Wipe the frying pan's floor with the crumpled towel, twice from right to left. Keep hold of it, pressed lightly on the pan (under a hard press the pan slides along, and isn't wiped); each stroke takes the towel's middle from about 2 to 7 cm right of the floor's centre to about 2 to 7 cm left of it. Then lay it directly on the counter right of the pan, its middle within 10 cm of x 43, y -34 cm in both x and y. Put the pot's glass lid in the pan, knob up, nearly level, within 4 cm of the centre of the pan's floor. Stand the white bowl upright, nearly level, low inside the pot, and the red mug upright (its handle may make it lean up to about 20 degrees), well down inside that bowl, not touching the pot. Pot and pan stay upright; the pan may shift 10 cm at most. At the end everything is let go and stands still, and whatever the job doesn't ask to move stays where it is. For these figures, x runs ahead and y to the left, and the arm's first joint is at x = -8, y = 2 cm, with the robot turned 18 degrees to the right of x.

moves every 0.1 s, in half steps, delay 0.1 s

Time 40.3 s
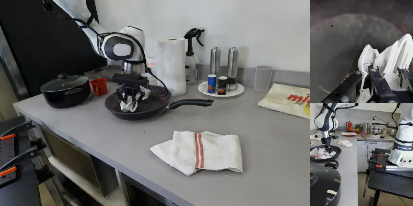C526 R461600433479598494403479510027e406457382

R451492520
R460486515e478478508
R462486514
R468486511
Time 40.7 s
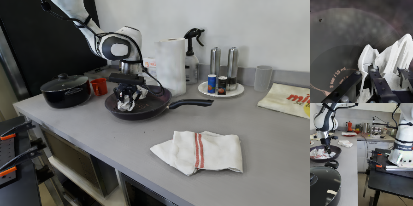C526 R458600435479597493403479509027e405456383

R474486506
R477488504
R500500500500500500490
hold
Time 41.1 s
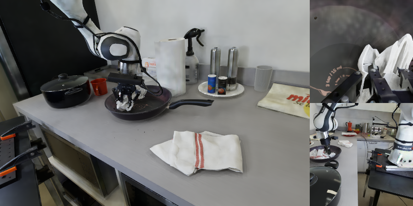C526 R457600436479598493403480509027e405456383

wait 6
R511504485
R522506474500504500490
R547506456
R568508441
R591508424e530522477
R613510411
